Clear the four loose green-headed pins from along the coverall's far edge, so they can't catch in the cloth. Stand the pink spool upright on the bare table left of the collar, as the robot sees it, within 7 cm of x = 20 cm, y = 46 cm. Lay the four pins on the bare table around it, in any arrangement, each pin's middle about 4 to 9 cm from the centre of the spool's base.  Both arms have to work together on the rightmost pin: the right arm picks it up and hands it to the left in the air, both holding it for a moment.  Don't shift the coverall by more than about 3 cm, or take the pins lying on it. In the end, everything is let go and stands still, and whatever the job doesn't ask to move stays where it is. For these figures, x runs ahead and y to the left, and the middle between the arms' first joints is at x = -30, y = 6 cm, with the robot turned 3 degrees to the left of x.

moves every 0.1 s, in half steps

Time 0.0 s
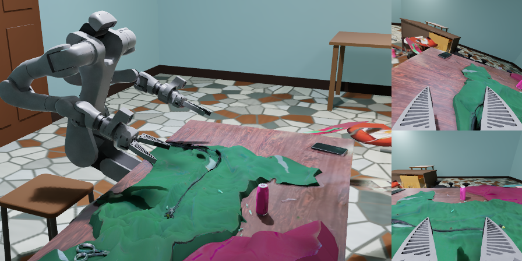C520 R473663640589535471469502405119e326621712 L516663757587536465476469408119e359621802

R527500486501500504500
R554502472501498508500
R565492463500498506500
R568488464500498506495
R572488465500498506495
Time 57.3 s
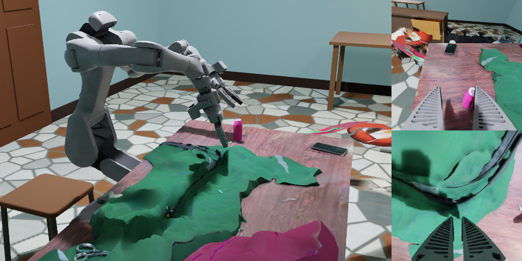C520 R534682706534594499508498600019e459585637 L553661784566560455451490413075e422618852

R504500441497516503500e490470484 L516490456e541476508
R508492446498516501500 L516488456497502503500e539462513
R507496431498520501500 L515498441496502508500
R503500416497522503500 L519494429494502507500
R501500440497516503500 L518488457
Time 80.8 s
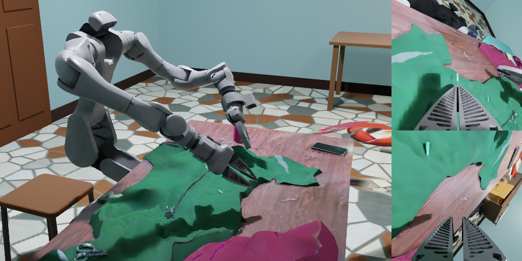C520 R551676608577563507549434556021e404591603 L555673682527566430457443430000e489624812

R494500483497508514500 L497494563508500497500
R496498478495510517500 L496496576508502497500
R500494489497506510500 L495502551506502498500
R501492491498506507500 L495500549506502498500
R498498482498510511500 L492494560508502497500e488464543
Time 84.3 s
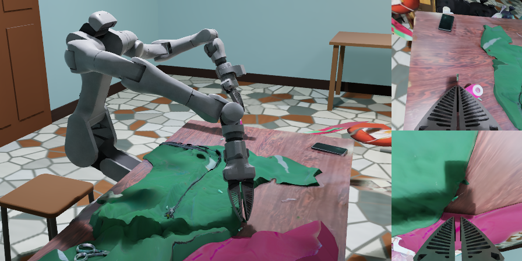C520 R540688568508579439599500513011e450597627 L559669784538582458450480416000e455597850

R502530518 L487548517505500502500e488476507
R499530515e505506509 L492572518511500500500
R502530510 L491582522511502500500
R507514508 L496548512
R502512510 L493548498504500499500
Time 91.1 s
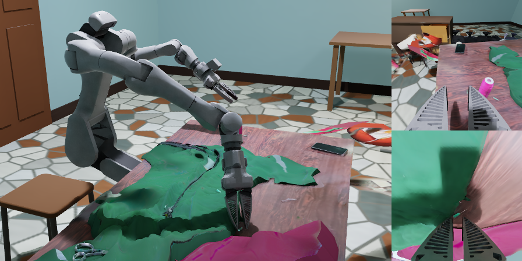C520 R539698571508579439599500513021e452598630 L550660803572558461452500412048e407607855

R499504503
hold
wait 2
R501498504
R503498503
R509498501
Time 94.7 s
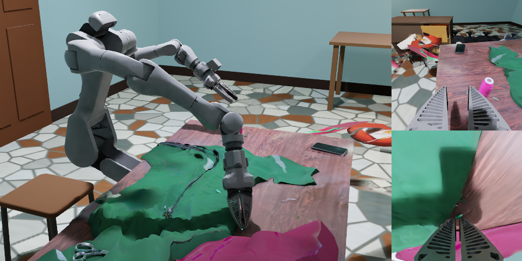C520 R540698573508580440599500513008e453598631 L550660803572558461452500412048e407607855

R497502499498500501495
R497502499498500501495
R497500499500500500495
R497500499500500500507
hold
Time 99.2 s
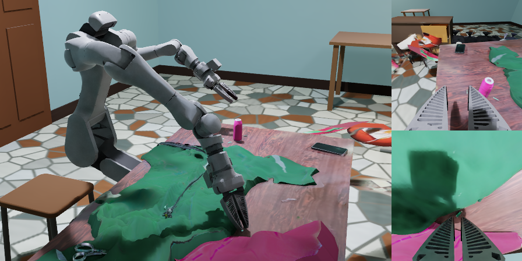C520 R540697571532581451584500555015e438583615 L550660803572558461452500412048e407607855

R499504503501530502500
R500504504501532502500
R500504504500532500500
R500506504497530499500
R500506504497530499500
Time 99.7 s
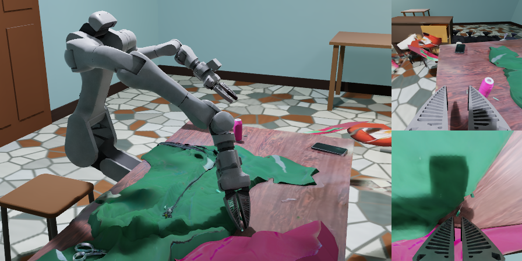C520 R540697570517581444596501529015e447590623 L550660803572558461452500412048e407607855

R500506506496530500500
R498506505496530500500
R499510509497518499500
R500512506500506500500
R498508505
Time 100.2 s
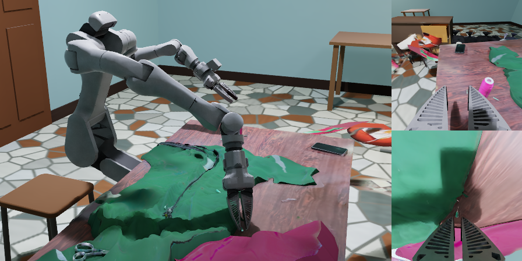C520 R540697570508579439599500513015e453599631 L550660803572558461452500412048e407607855

R498504507
R498504507
R500504504
R500504504
R500502504
hold
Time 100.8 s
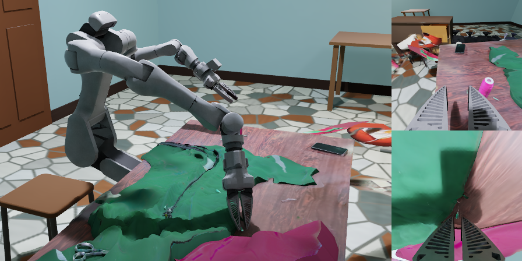C520 R540698571508579440599501513015e453599631 L550660803572558461452500412048e407607855

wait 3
R501500502
R500500504
R501502504
hold
hold
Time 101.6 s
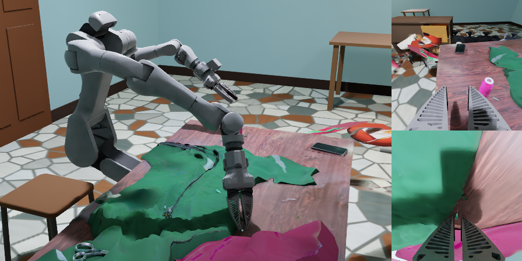C520 R540698572508579440599501513015e453599631 L550660803572558461452500412048e407607855

R498504501
R498504501
R499504498
R499504498499500498495
R499504498500500500495
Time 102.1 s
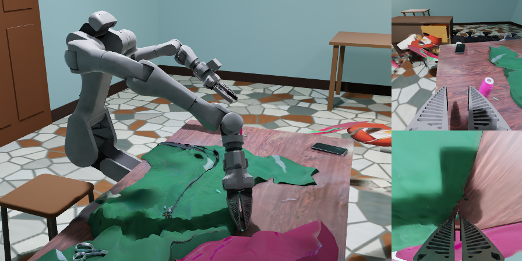C520 R539698572507579440599500513011e453599631 L550660803572558461452500412048e407607855

R500502500500500500495
R503502501500500500495
R501502502500500500495
hold
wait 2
R500502500500498500507
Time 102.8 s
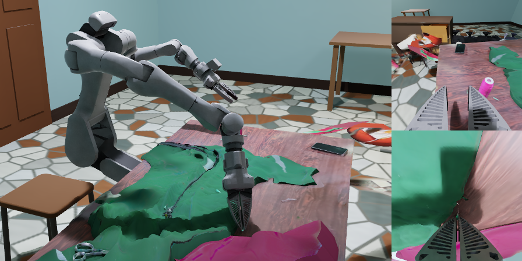C520 R540698572507579440599500513004e453599632 L550660803572558461452500412048e407607855

hold
hold
hold
hold
R501482502
R503462501
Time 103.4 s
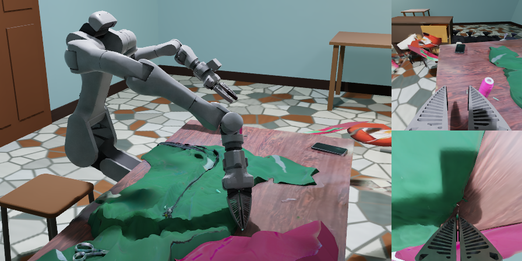C520 R540697573508580440599501514004e453597631 L550660803572558461452500412048e407607855

R502444493
R501440487
R501460487
R500480489
R497494492
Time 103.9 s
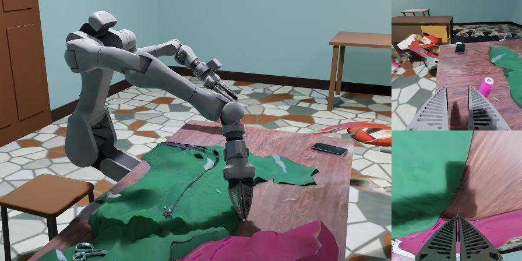C520 R540689573508580440599500514004e452591628 L550660803572558461452500412048e407607855

R497494491
R497494491
R497494491
R500496494
R499498496
hold
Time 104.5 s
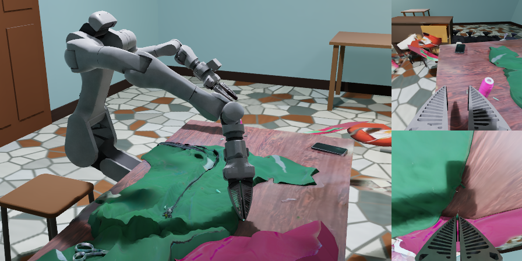C520 R540689572508580440599500514004e452591628 L550660803572558461452500412048e407607855

hold
hold
hold
R504470533505488507500
R508440567510476511500
R514448580512472510500
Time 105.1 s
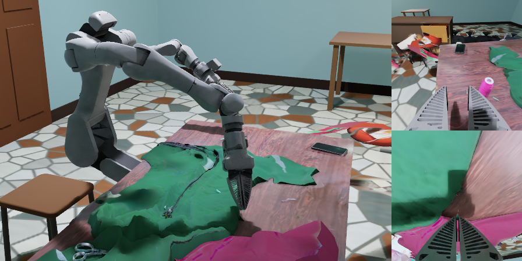C520 R540683580509583444597505523004e451584626 L550660803572558461452500412048e407607855

R512470574510476509500
R511488575508478510500
R514492578509478507500
R515496582508476505500
R514498584508476505500
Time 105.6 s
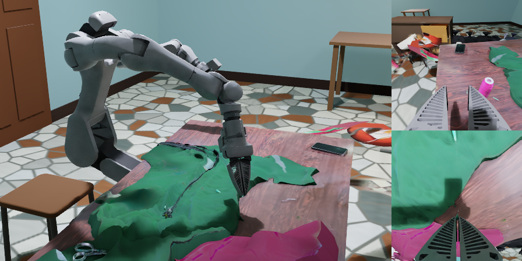C520 R542681598512587452591510541004e451577626 L550660803572558461452500412048e407607855

R512498555506484504500
R514498555506484504500
R514498572508480504500e509476514
R515498586508476505500e510474516
R511496553503484503500
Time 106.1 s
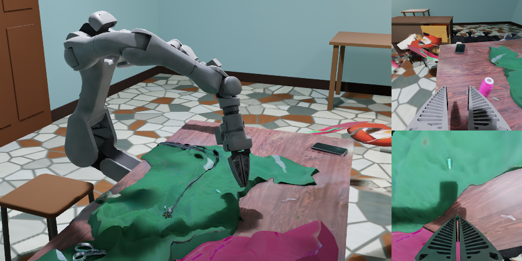C520 R543681612515590458583511554004e452573628 L550660803572558461452500412048e407607855

R510500556505484502500
R512500574508480504500
R515498586508476504500
R511500558505484502500
R510498556505482502500
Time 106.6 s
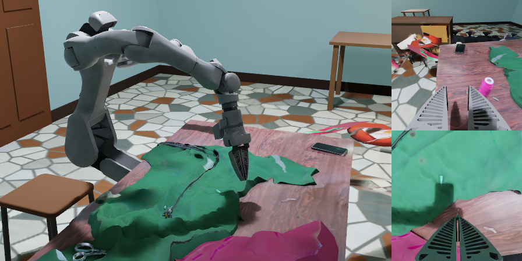C520 R545681626518592464575511565004e454571631 L550660803572558461452500412048e407607855

R511498571505478502500
R514498584507474502500
R510498556504484500500
R510498556504484500500
R512498572505478502500
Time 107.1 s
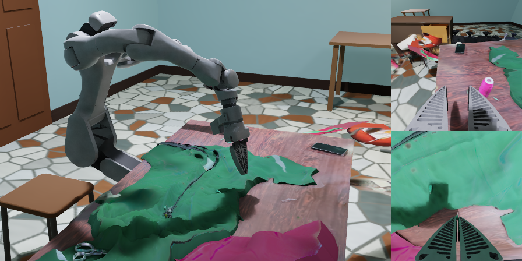C520 R546681638520593470566509574004e455570632 L550660803572558461452500412048e407607855

R512498585505474502500
R507498555504484500500
R506500557504484500500
R510498573504478500500
R511500588504474500500
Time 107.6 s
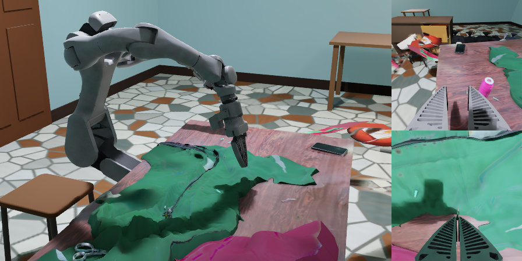C520 R548681653524594477553507584004e457570636 L550660803572558461452500412048e407607855

R506500557504482500500
R504502558504482500500
R507502570504478500500
R508502586504474500500
R504502556504484500500
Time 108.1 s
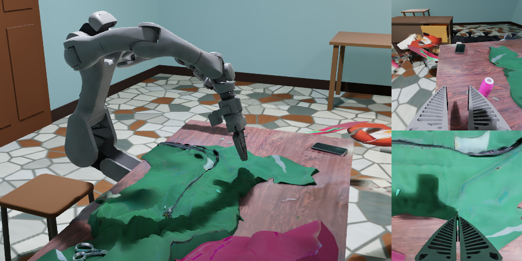C520 R550681670527595484538504593004e460570641 L550660803572558461452500412048e407607855

R502504559504484500500e508518510
R505502571504478500500e509520514
R502508580504476500500
R501506555504484499500
R502504557504484499500
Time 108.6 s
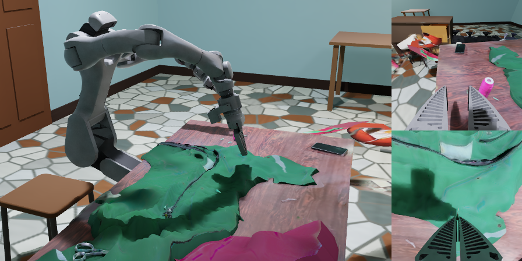C520 R552681683530595491524502597004e462572644 L550660803572558461452500412048e407607855

R505502571504478499500
R504502586504474499500
R500504558502484499500
R500504558504484499500
R505502573504478499500
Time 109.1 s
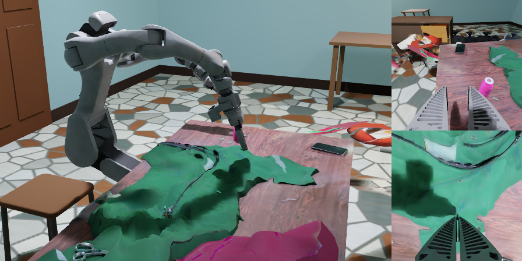C520 R553681698532595498509499600004e464573649 L550660803572558461452500412048e407607855

R504502586504474499500e513524529
R500502558504484499500e508520516
R497508555504484499500
R502504570503480497500
R499504585503476497500
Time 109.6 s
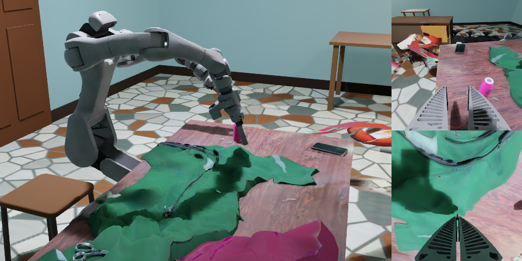C520 R555681713535593505493497600004e466576655 L550660803572558461452500412048e407607855

R497504556501484497500
R498504558503484497500
R504502573502478495500
R501502585502476495500
R495502557504484499500e504522522
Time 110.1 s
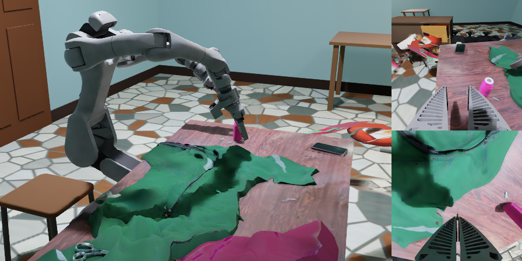C520 R557681728538592512477497597004e468578662 L550660803572558461452500412048e407607855

R495502557503484497500e504524522
R499506566500482496500
R498506586502476495500
R496504559503484497500
R496514553503484497500
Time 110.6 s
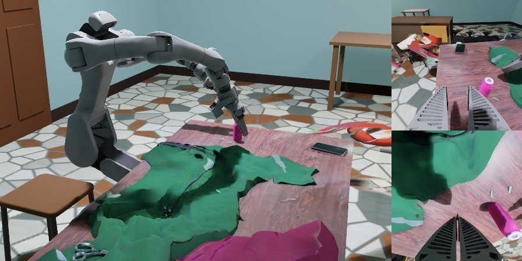C520 R558681741540590519464497593004e469583669 L550660803572558461452500412048e407607855

R501522566502478493500
R500528575501476491500e499544537
R499544562501476491500e497554527
R494564553502478495500
R495568544502480495500
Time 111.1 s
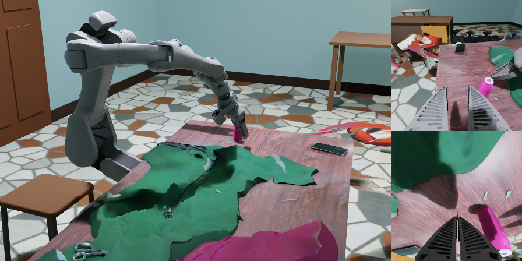C520 R560690754543586527446501584004e468592675 L550660803572558461452500412048e407607855

R497550533502488495500
R495538521
R495522510501498502514e495528510
R494510507501498502513e496520506
R489506506501500502508
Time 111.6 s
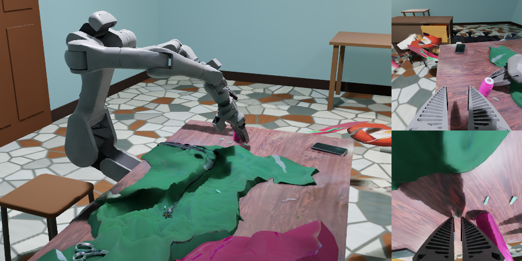C520 R561696757544585529443501582015e467598678 L550660803572558461452500412048e407607855

R492506503
R494502507
R496500506
R488464491501498502507
R482430475501498502507
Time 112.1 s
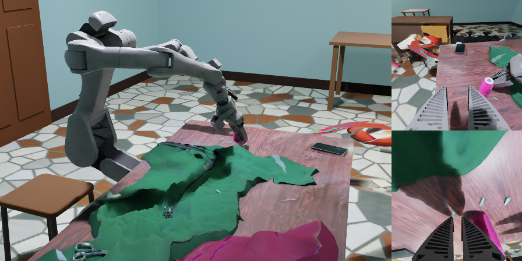C520 R558693757543585530443500582019e467595675 L550660803572558461452500412048e407607855

R485408454499502498513
R484408446499502498510
R483408449499500498515
R484408446499500498511e492452437
R492442467500502500506e493478464
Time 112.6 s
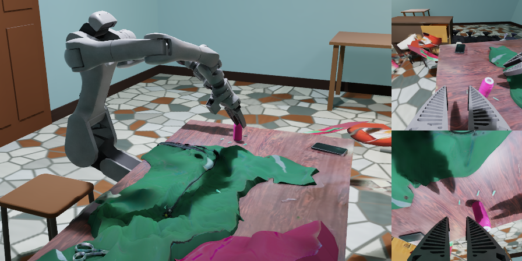C520 R553672747543585530443500582039e468582659 L550660803572558461452500412048e407607855

R499484481
R499498496
hold
hold
hold
